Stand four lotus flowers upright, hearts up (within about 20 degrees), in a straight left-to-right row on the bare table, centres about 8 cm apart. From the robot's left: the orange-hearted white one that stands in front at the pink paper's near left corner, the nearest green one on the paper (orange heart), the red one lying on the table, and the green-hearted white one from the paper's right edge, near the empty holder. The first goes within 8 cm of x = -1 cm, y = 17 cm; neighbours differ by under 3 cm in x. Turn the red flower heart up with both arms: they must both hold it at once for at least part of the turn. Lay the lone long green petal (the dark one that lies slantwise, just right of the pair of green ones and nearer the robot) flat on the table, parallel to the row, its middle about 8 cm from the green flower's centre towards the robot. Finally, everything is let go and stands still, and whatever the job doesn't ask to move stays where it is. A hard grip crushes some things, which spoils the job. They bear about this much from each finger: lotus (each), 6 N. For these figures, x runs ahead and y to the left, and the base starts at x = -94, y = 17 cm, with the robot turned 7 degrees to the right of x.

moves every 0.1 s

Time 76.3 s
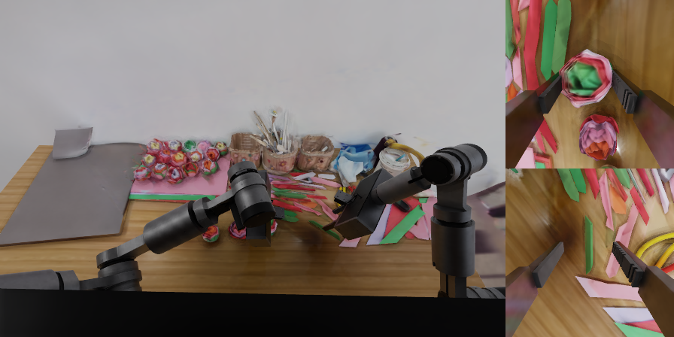C551 R554650326473594521560500580055e598627269 L513659326520596517496518402046e441613283 E500550

L501504499
L500507500
L500506500
L500504500e505503491
L500502500500500500514e507503490
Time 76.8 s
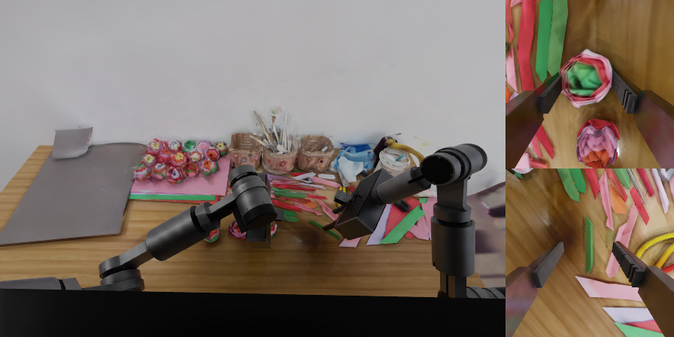C551 R554650326473594521560500580055e598627269 L513661326521596517496519402049e442614280 E500550

L501500499500500500513
L500493500500500500506
L500488500
L500486500
L500485500
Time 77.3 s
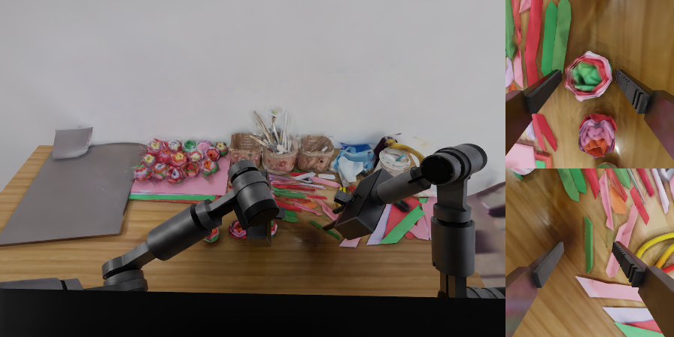C551 R554650326473594521560500580055e598627269 L513657326520596517497518402059e444613280 E500550

L501485500
L501485500
L500486500
L500486500
L500487500
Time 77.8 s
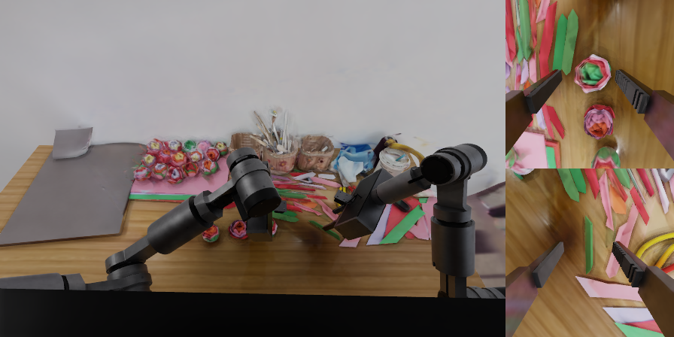C551 R554650326473594521560500580055e598627269 L513650326520596517497518402059e446611281 E500550

L500493500
L501498500
hold
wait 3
L493499503499499500500e497500502
L474497510496493500500e488501507
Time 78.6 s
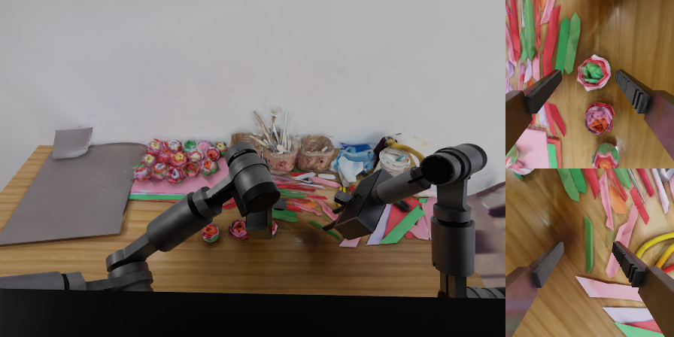C551 R554650326473594521560500580055e598627269 L511648327521597516499517401059e445610283 E500550

L451493519494486500500e478502513
L429488527493480500500e469502517
L413481530492476499500e462500520
L403472529493473498500e457497522
L399464525496472497500e454493521
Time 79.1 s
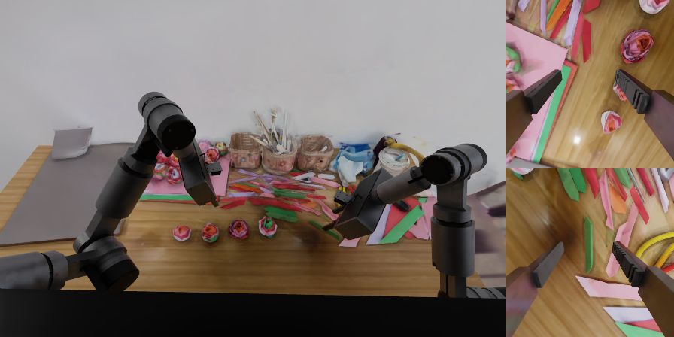C551 R554650326473594521560500580055e598627269 L469638341518598511540503408059e428610292 E500550

L401460519498473497500e454491519
L410460511500476496500e458488517
L423462505502480496500e464488513
L442470501502485498500e473490509
L466482499502491499500e484493505
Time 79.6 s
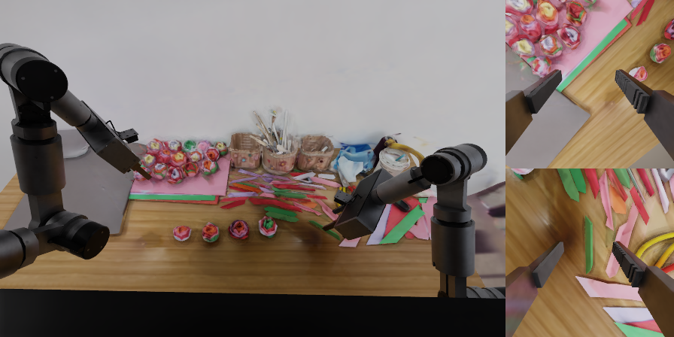C551 R554650326473594521560500580055e598627269 L429620346518597519571500429059e409605299 E500550

L488494500e494497502
L498499500
hold
hold
hold
R500506500500500500468
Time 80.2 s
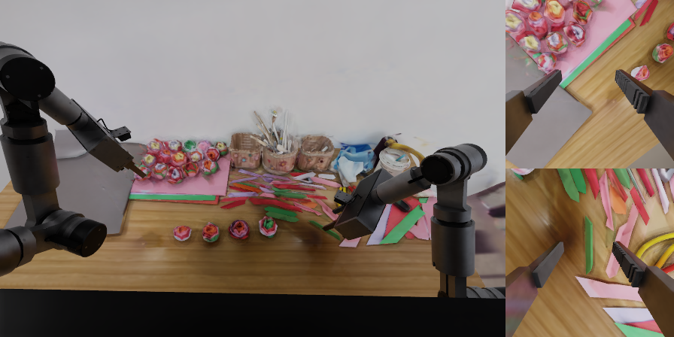C551 R554650326473594521560500580050e599627269 L428619346518596520572501431059e408605300 E500550

R500512501500500500468
R500514501500500501478
R500513501500500501491
R500513500
R500514500
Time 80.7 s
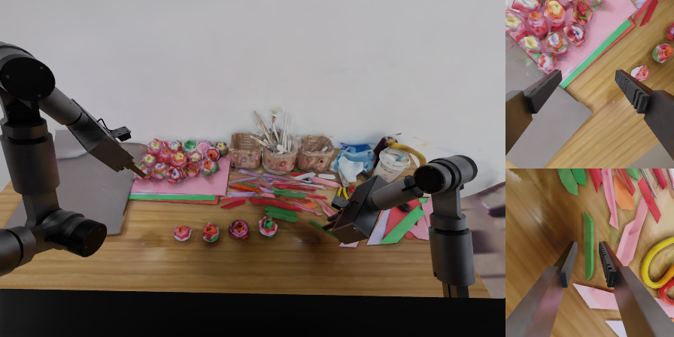C551 R554657326471594521559500580025e600629264 L428619346518596520572501431059e408605300 E500550

R500514500
R500514500
R500514500
R500511500
R500506500499500500483
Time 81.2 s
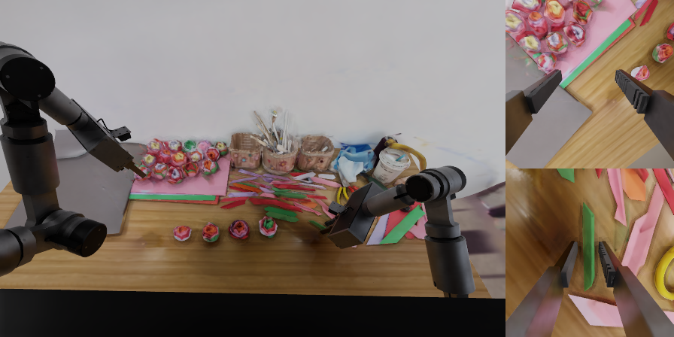C551 R554663326472594521560500580020e601631260 L428619346518596520572501431059e408605300 E500550

R500502500500499500483
R500500500500499500492
hold
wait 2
R500497500
R500495500
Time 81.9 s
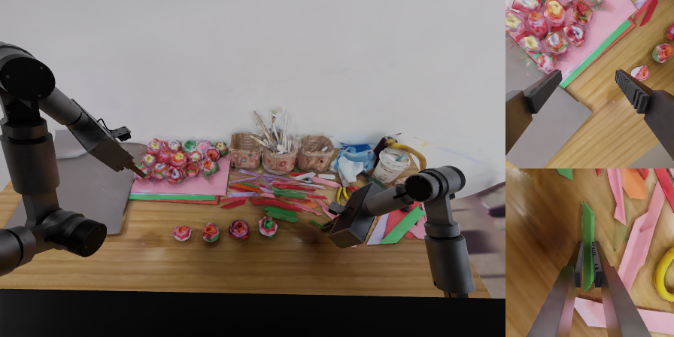C551 R554663327472594520559500581009e601631261 L428619346518596520572501431059e408605300 E500550

R500491497
R500487495
R501486495
R501487495
R501488494
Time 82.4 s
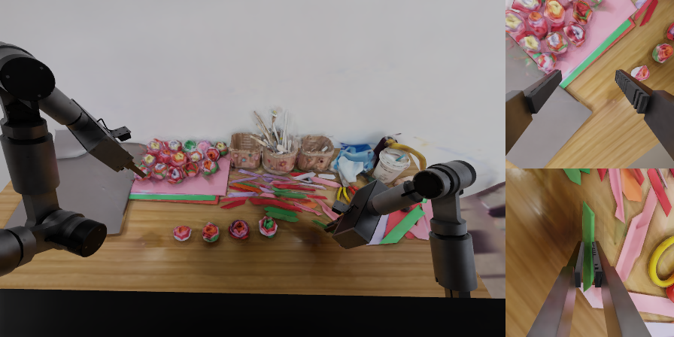C551 R554658324472594520559500581009e601630263 L428619346518596520572501431059e408605300 E500550

R500489492
R501489491
R501488491
R501488492
R501489492
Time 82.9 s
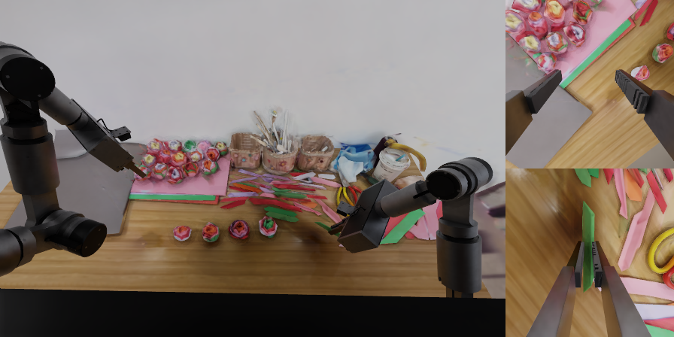C551 R555652319472594520559500581009e600630264 L428619346518596520572501431059e408605300 E500550

R501489492
R501488491
R501488491
R500491494
R500496497
